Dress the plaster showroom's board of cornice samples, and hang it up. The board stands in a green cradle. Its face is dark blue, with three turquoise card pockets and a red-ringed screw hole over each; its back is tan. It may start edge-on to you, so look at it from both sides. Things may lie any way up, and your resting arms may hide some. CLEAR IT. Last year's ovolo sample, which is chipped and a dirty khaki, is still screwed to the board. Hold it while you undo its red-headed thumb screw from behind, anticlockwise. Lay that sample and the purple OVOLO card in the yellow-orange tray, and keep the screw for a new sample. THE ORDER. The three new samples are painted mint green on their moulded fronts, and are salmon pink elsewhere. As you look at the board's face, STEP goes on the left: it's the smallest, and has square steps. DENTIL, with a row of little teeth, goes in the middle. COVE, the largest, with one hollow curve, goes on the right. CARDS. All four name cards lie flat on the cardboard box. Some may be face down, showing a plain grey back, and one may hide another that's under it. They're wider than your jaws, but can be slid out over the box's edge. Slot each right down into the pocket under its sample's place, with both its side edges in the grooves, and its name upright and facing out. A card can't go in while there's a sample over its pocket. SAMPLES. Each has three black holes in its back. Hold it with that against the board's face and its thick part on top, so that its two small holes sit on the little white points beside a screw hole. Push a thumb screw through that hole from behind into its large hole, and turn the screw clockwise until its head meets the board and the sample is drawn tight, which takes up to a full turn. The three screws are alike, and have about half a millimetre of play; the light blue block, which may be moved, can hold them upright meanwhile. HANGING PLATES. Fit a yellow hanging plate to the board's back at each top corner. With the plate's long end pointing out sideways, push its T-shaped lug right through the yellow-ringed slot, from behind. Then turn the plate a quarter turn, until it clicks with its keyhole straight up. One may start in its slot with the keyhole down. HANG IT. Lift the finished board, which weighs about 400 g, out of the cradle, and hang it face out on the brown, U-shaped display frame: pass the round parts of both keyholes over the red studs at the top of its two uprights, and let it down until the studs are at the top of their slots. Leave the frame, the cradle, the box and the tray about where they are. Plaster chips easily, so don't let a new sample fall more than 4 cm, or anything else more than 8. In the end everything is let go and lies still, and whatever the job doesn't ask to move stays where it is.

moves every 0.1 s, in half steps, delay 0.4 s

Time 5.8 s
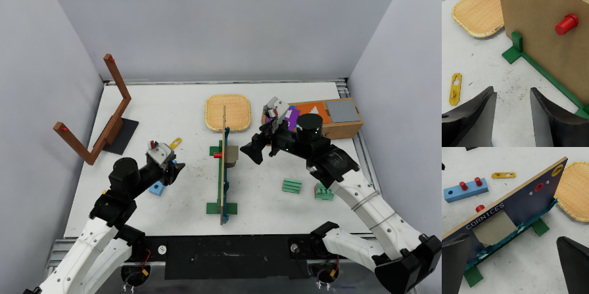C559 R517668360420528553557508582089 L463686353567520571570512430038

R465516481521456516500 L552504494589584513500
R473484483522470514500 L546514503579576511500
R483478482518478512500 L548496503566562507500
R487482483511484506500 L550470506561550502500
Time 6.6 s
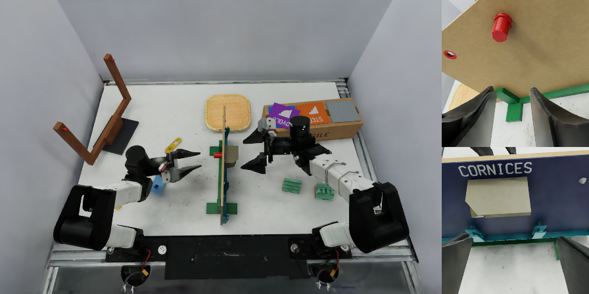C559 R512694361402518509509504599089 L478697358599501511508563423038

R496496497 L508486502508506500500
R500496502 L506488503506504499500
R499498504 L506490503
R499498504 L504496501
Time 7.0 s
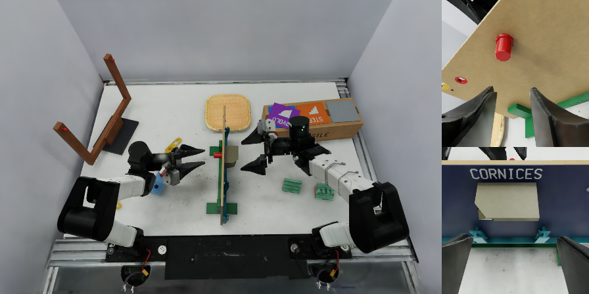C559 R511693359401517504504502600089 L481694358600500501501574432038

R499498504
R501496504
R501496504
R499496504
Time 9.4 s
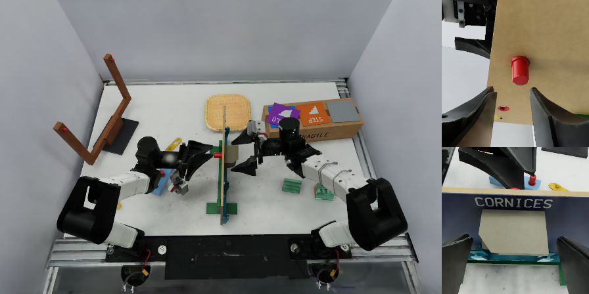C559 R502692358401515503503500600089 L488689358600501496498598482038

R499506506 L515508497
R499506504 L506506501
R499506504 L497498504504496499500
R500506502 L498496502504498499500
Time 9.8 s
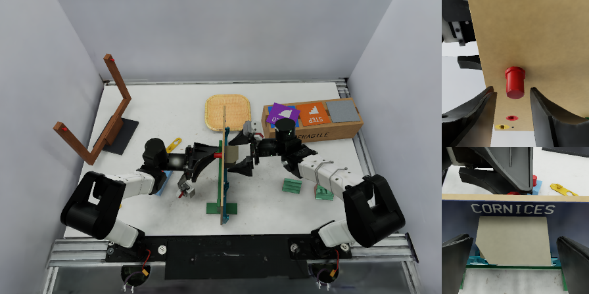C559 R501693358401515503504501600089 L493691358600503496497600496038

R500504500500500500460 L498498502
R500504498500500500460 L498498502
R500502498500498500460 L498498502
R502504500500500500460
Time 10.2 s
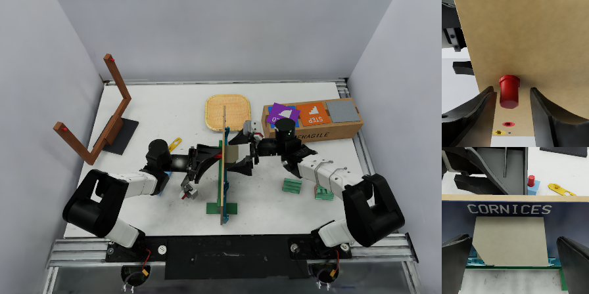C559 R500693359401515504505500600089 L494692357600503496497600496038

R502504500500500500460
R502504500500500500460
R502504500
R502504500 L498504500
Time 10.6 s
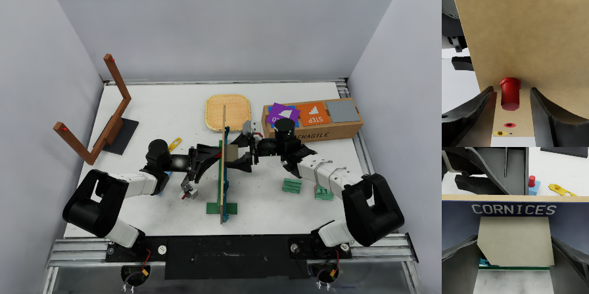C559 R500693359401515504504500600064 L494692357600503496497600497038

R502504498 L498504500500498500462
R502504498 L498504498500498500462
R502504498 L498504498500500500477
R503504496 L498500498500500500484
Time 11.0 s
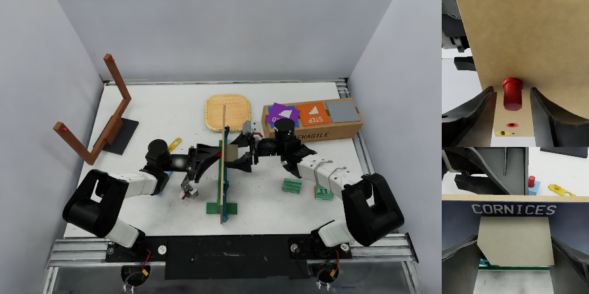C559 R500693359401515504504500600064 L494691357600502496498600498038

R502504498 L499500496500500500484
R502504498 L499500496500500500484
R503504496 L499500496
R501504496
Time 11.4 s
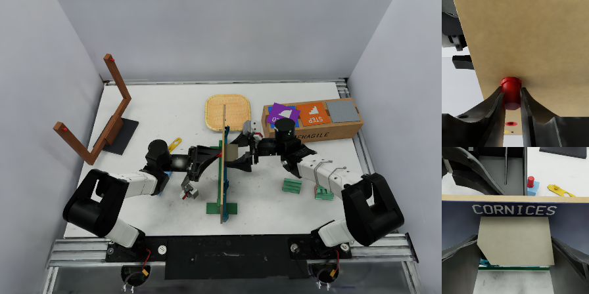C559 R500693359401515504504500600064 L494692358600502497497600498017

R501504496
R501504496
R503504496
R501504496
R501504496
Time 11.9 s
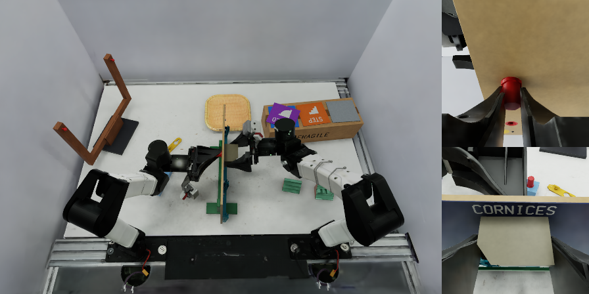C559 R500693359401515504504500600064 L494692358600502498498600498017

R501504496
R501504496
R501504496
R501504496
R503504496
R502504498
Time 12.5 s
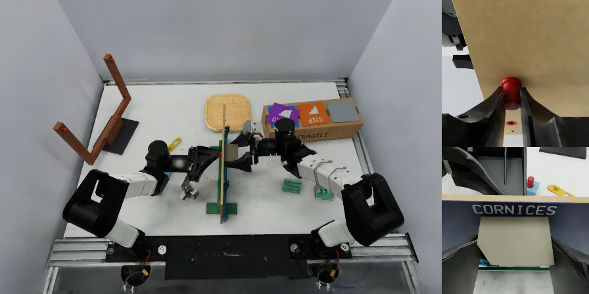C559 R500693359401515504504500600064 L494692358600502498498600498017

R501504496
R501504496
R501504496
R500504498
R501504496
R501504496
R502504498
R500504498 L499508496451502503490
R500504498 L499514494402500503490
R501504496 L499512494375500504490
L500508492367500505490
L501506494367502505490
L501504494367502505490
R501502504 L500502498369502505490
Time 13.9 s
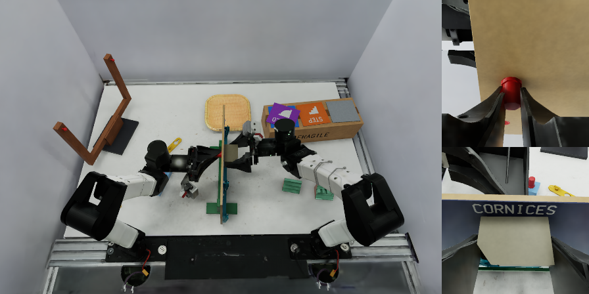C559 R500693359401515504504500600064 L494691357600502499498598480017

R501502504 L500500498369502503490
R499502504 L500498498371502504490
R499502504 L500496500373502504490
R501502506 L500494502373502502490
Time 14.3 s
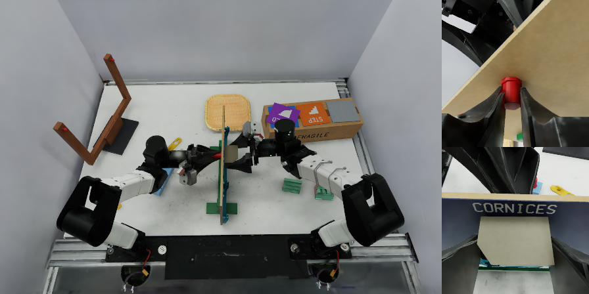C559 R500693358401514503503500600064 L494691357600502499498573431017

R501502504 L500492502375502503490
R501500506 L499490504375502503490
R499500506 L501488504377502503490
R499500504 L501488506378502501490
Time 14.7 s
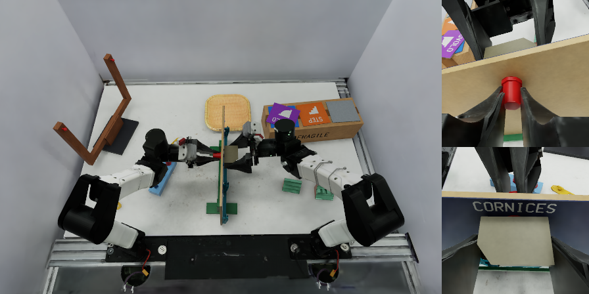C559 R500693358401515502502500600064 L494691358600503499499524403017

R499498504 L500486508380502501490
L500486508380502501490
L500486510382502500490
L500486512384500500490
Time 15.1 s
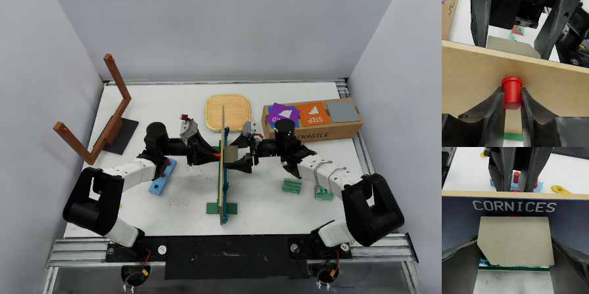C559 R500693358401515502502500600064 L493691359600503499500468405017

L500484512386500500490
L499486514386500500490
L499486514386500499490
L501486516386500499490
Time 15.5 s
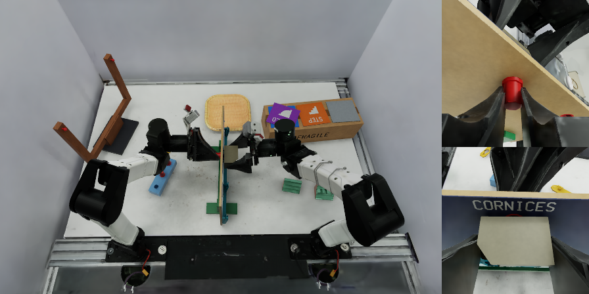C559 R500693358401515502503500600064 L493692359600504499502422438017

L501486516388500499490
L499494516400498499490
L499500514413496499490
L499500514443496499490
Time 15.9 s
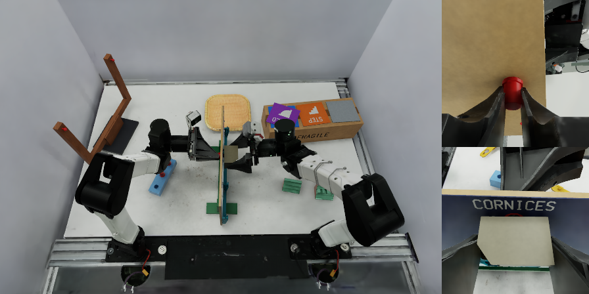C559 R500693358401515502503500600064 L493693359600504498504401489017

L499498514467496500490
L501498515486496499490
L501498515494496499490
L501498515
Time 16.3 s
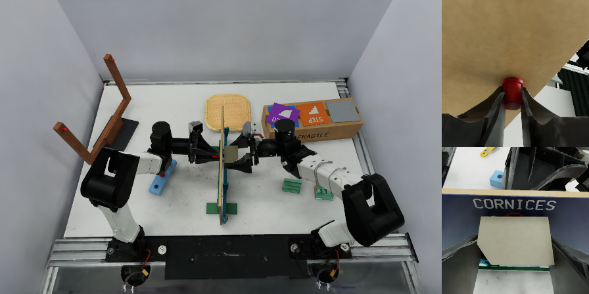C559 R500693358401515502503500600064 L493693359600504496506407537017

L501498515
L501498515
L502498513
L500498510
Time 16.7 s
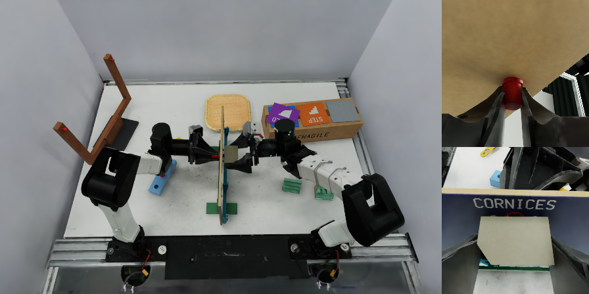C559 R500693358401515502503501600064 L493693359600504495506412547017

L500498510
L500498510
L500498510
L500498510
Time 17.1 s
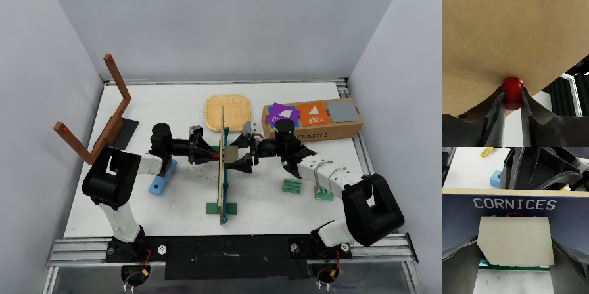C559 R500693358401515502503501600064 L493693359600504495506412548017

L500498510
L500498508
L501498506
L501498506
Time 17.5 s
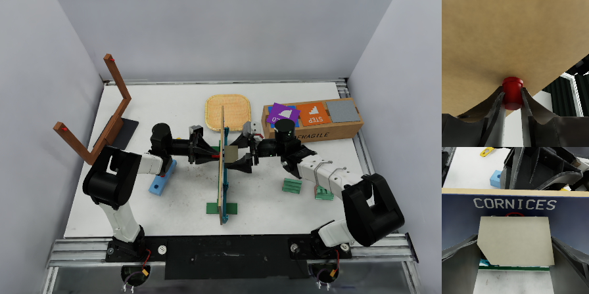C559 R500693358401515503503500600064 L493693359600504495506412547017

L501498504
L501498504
hold
hold
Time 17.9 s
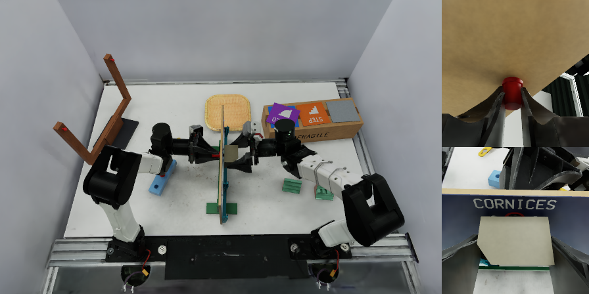C559 R500693358401515504504500600064 L493693360600504495506412547017

hold
hold
L498500498506502499540
L498504498512502500540
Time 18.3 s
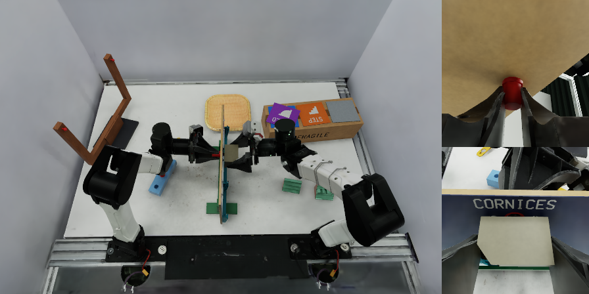C559 R500693359401515504504500600064 L493693360600504496505412548017

L492506490537504499536
L487512473559510501500
L482512468589514501500
L478506467616516500500
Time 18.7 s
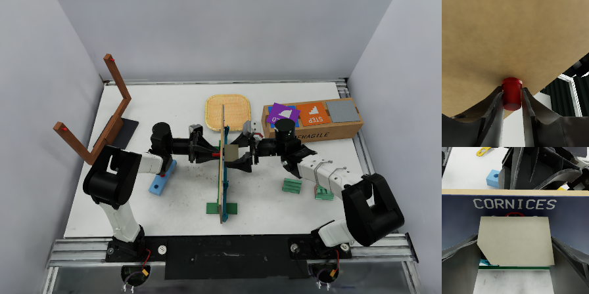C559 R500693359401515504505500600064 L493693361600504498504412547036

L477496469635516499500
L477494471645518499500
L483494470649520500500
L488498469650522502500
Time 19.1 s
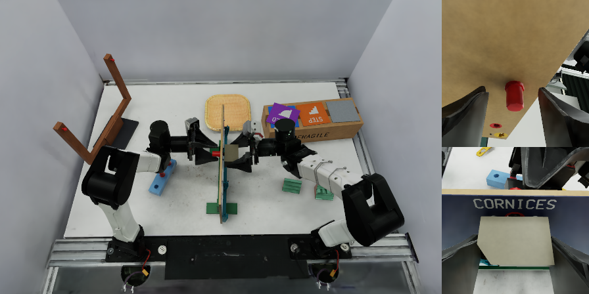C559 R500693359401515504505500600064 L491695364600505503504402522056

L494500468652522503500
L498502469652522503500
L498504467650522502500
L501512464648522504500
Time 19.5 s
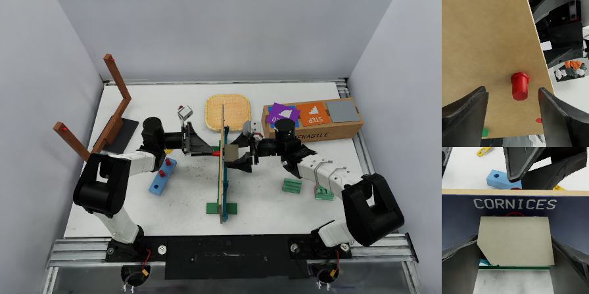C559 R500693359401515504504500600064 L488693365600504506506410457056

L502518460646520506500
L504518458644520505500
L506518458644520503500
L508518457644520505500
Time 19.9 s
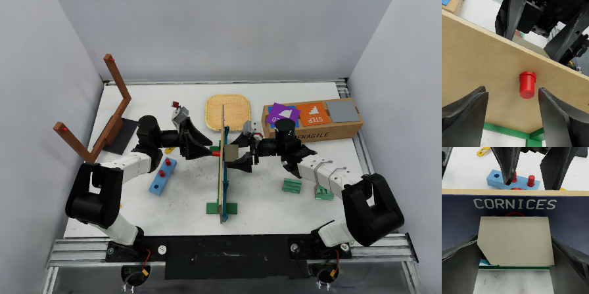C559 R500693359401515504504500600064 L487689366600502506507463407056

L510516457646520504500
L512510458650520502500
L512506458650520502500
L512508458650518502500
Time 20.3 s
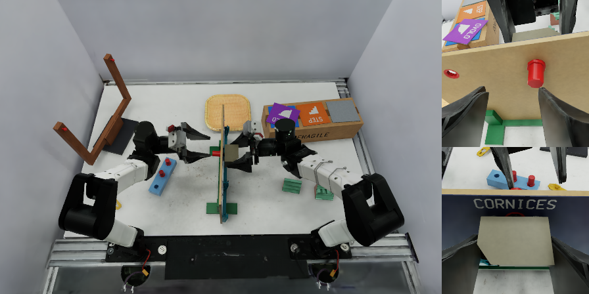C559 R500693359401515504504500600064 L486688365600501506505532405056

L512510458644518503500
L513516456638518502500
L512526458611518503500
L513532456589518503500
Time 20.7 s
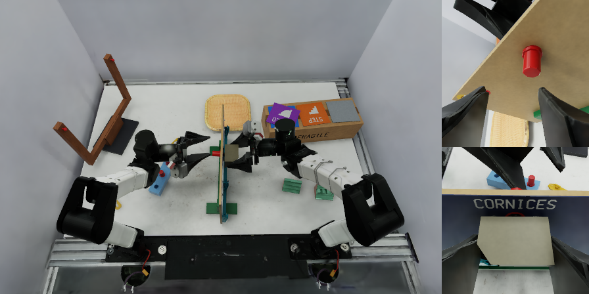C559 R500693359401515504504500600064 L486688364600501504501585448056

L513526456557518503500
L513520456532518502500
L511520455514518503500
L511524455502518502500
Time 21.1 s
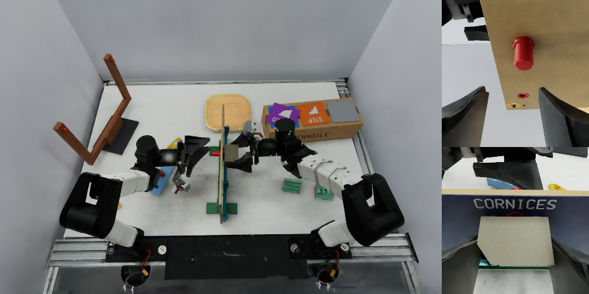C559 R500693359401515504504500600064 L485689364600501504498600509056

L511526455495516503500
L510528457491516502500
L511524461491516502500
L510516469494514501500
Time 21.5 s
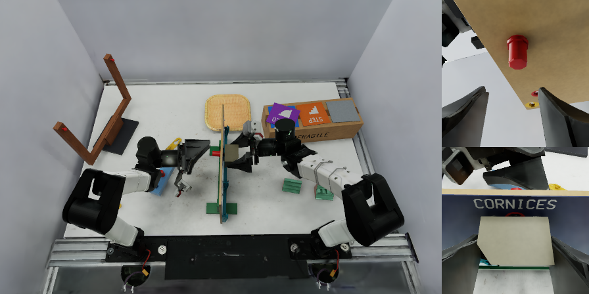C559 R500693359401515504504500600064 L486688364600501504498595530056

L505508483496510501500
L502506490
L500504498
L500504500
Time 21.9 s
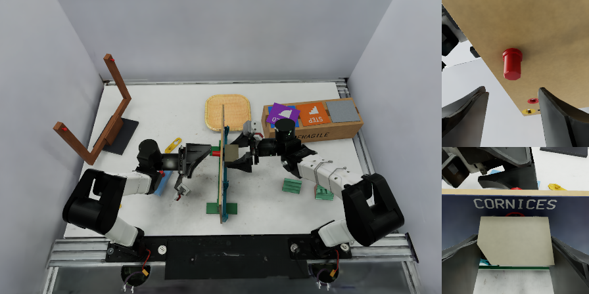C559 R500693359401515504504500600064 L486691360600502500498596529056

L500504502
L499504504
hold
hold
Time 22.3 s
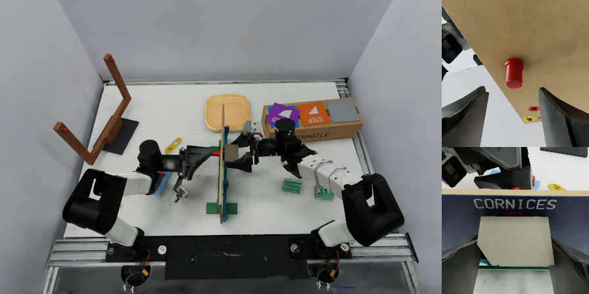C559 R500693359401515504504500600064 L487691358600502496499596529056

hold
hold
hold
L507496505502496498482
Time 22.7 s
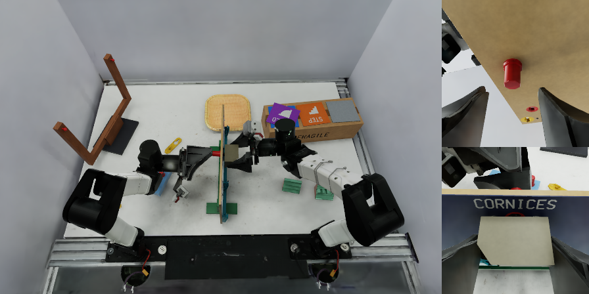C559 R500693359401515504504500600064 L487692358600503496499596528056

L515492509503494496482
L513492509503496496487
L515490509503496496500
L514488511
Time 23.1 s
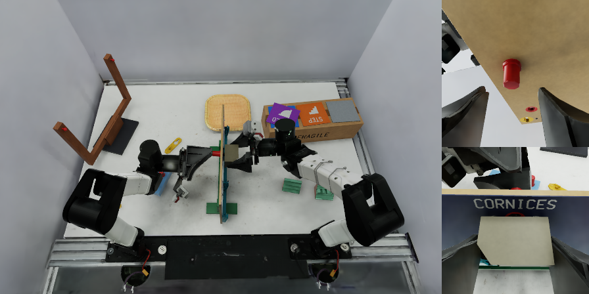C559 R500693359401515504504500600064 L487692358600503496498596527053

L517488509
L517486507
L517484507503498496500
L519482508
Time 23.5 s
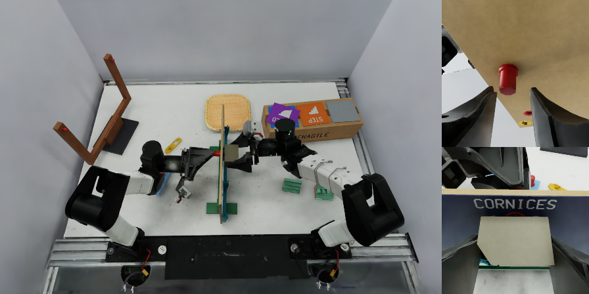C559 R500693359401515504504500600064 L489693358600503496499596528038

L515482509
L510480512
L506476513505498495500
L504476513505498495500
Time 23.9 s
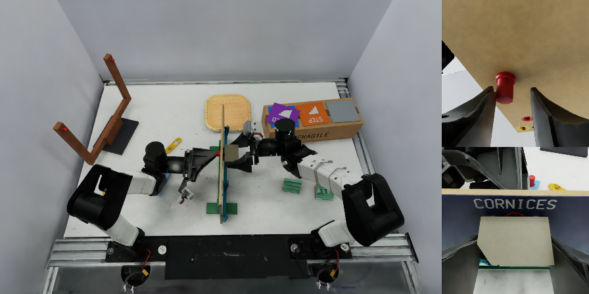C559 R500693359401515504504500600064 L491694357600503496498596527038

L504476511505498495500
L504476511505498497500
L502478509505498497462
L501484506502498498462
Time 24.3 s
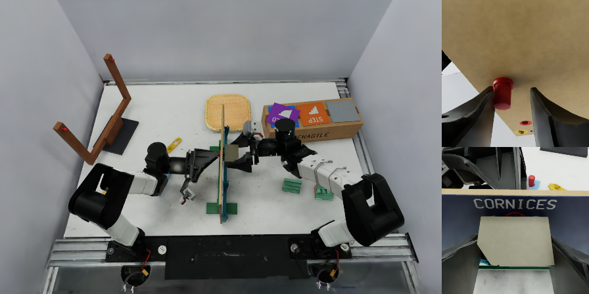C559 R500693359401515504504500600064 L492694357600503496498597526038

L500492500500498498476
L500498502498498500484
L500498502500498500484
L500498502502498500484
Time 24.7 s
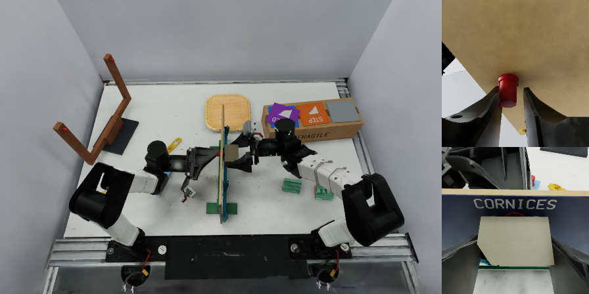C559 R500693359401515504504500600064 L493692358600502496500596528020

hold
hold
hold
hold
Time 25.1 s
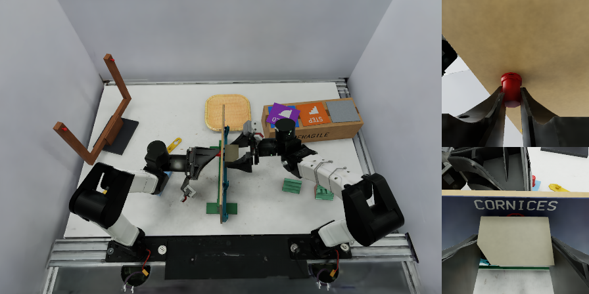C559 R501693359401515504504501600064 L493692358600501496500596527017

hold
hold
hold
L498504500455498502490
L498512500410498503490
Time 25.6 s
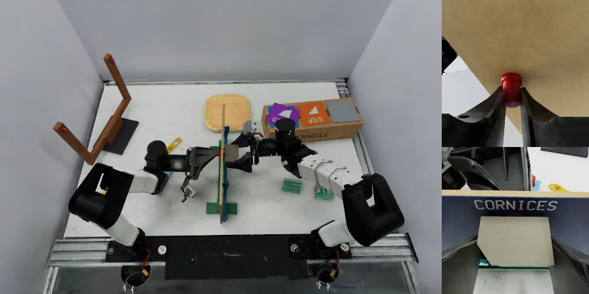C559 R501693359401515504504501600064 L493692358600501496500596527017

L496510497379498503490
L497508495369498503490
L497506495367500505490
L497504495367500505490
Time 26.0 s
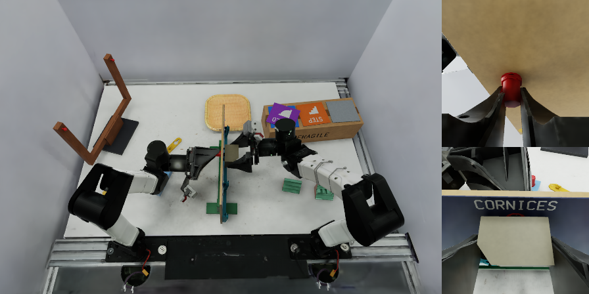C559 R501693359401515504504500600064 L493692358600502496499598521017

L497502493367502503490
L497500493367502503490
L497498493367502501490
L497496493367504501490
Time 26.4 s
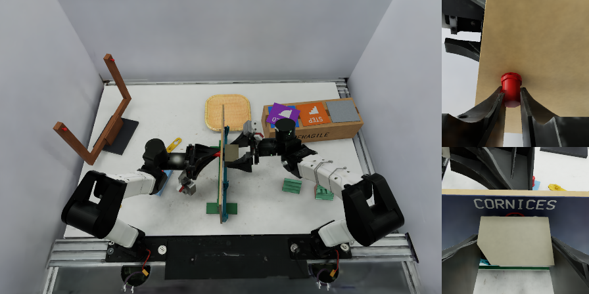C559 R501693359401515504504500600064 L492691359600501498498594467017

L495494493369502501490
L497492493371504502490
L497490493372506500490
L497490493374506500490
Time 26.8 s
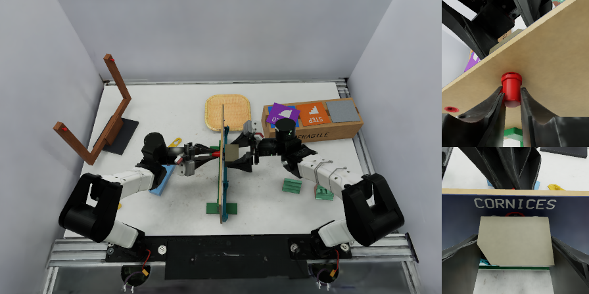C559 R501693359401515504504500600064 L492691359600502499498565424017

L497488495374506498490
L497488495376506499490
L496486497376504499490
L496486499378504499490
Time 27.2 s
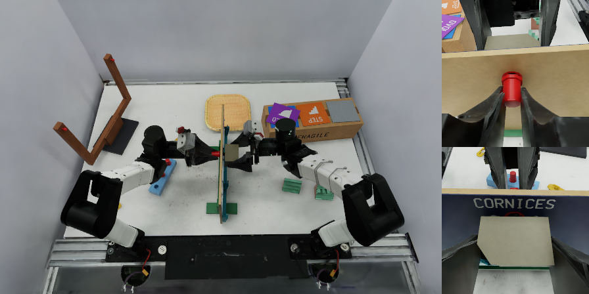C559 R501693359401515504504500600064 L492692360600502500500502400017

L496486501378504499490
L495484503380504499490
L495486503380504499490
L495486505380502499490
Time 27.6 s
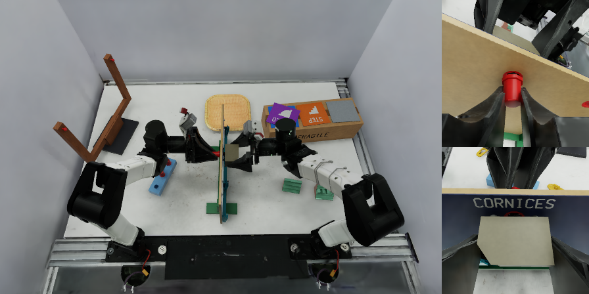C559 R501693359401515504504500600064 L492692360600503499501445416017

L495486505380502499490
L495486507380500499490
L495492507388500499490
L493498507396500498490
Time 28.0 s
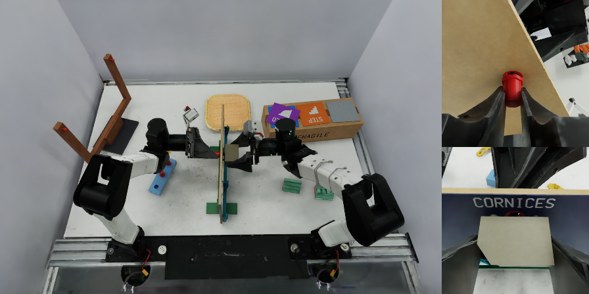C559 R501693359401515504505500600064 L492693360600503498502408461017

R499502496 L493498507429498499490
R499502496 L493498505456498498490
R499502496 L493500503478498498490
R499502496 L493500503490498498490
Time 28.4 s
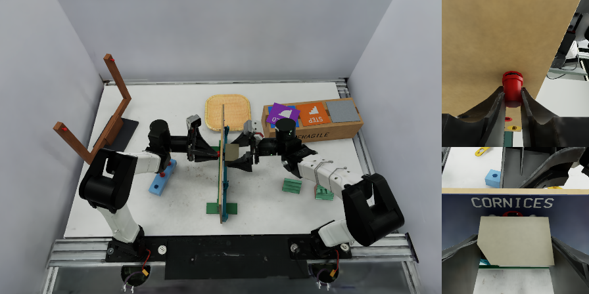C559 R501693360401515505505500600064 L492693360600504496504401517017

R499502496 L493500503
R499502496 L493500503
R499502496 L493500503
R499502496 L493500503
